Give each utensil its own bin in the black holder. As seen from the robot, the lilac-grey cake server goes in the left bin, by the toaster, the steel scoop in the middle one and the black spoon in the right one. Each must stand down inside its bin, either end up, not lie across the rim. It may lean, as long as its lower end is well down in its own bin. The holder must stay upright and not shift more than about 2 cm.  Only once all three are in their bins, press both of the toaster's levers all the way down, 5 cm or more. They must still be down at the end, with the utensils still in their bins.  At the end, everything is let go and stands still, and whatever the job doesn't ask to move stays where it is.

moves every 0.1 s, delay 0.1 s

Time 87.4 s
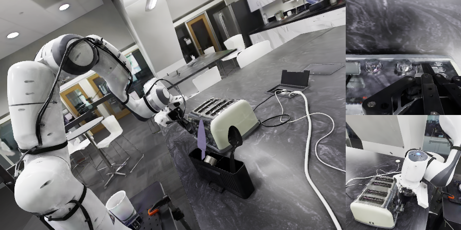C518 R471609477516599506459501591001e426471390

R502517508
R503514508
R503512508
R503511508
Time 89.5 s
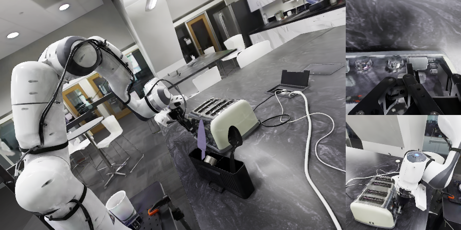C518 R471607482516598509461498592045e425472390

R469425468497499500539
R474444467497499500529
R474450464496498500520
R475456464496498500511
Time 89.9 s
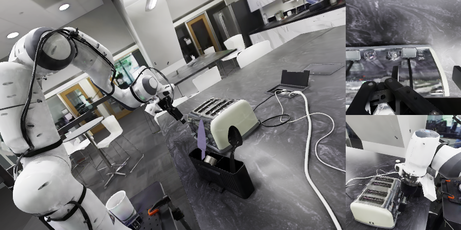C518 R465589480516598510461497592082e415462383

R477463467496498501500
R480469470497499500500
R485480474497499500500
R489489478497499500500
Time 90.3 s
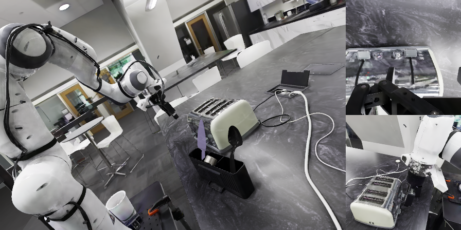C518 R461579476516598510461497592088e406457377

R492495481497499501500
R494498483497499501500
R494498484497499501500
R494498485497498501500
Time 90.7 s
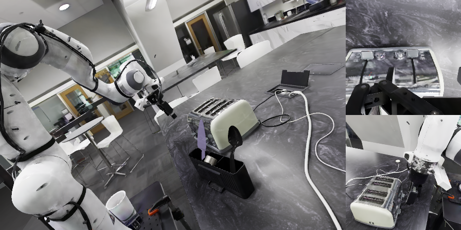C518 R460577475517598509461498592088e403456376

R495497488498499501500
R496497491
R498497495
R499499498
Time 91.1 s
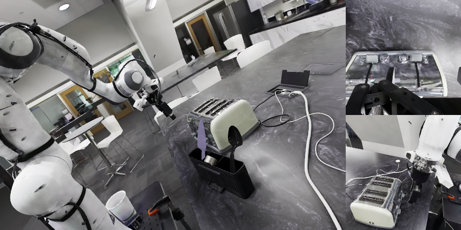C518 R458577471516598507461499592088e401455375

hold
R501501502
R501501502
R501501502
R501501502
R501501502
R501501502
R501501503
R501501503
R501501503
R501501503
R501501503
R501501502
R501501502
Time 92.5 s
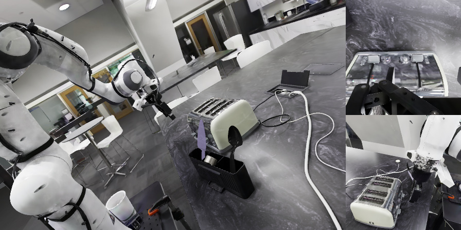C518 R458577471516598507461500592088e400455374

hold
hold
hold
hold
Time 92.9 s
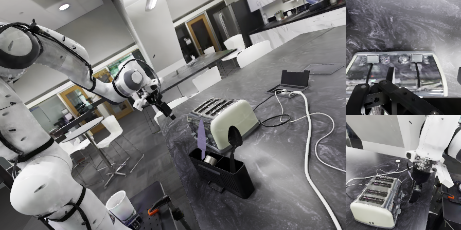C518 R458577471515599507461499592088e400455374

hold
hold
hold
hold
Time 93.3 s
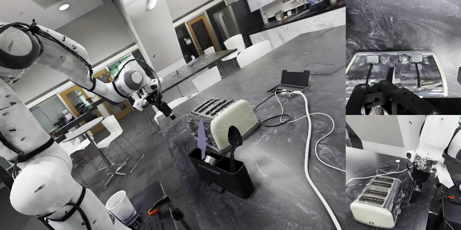C518 R458577471515599507461499592088e401455374

hold
hold
hold
hold
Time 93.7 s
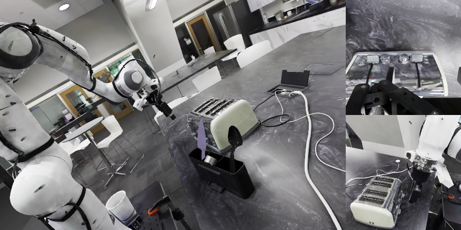C518 R459577471515599507461499592088e401455374

hold
hold
hold
hold
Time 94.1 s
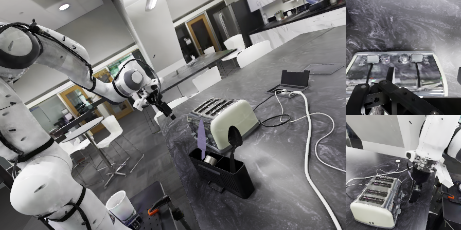C518 R459577471515599507461499592088e401455374

done
